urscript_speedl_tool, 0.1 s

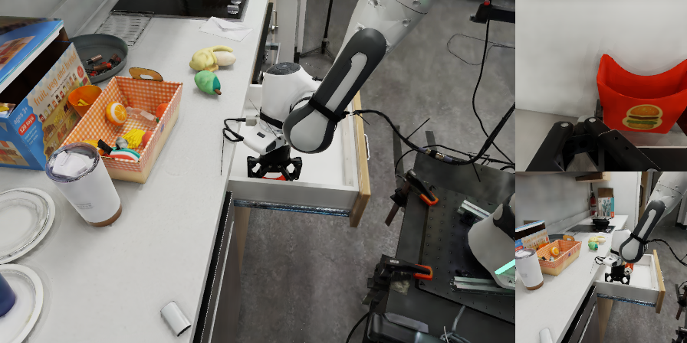R 39 762 570, -4 98 -17, 100 5 2, 70. Camera 809, 0 77 64, 100 0 0

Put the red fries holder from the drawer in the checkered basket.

speedl(in_tool([0.030, 0.018, -0.222, 0.03, 0.00, 0.06]), a=5)
rq_move(168)
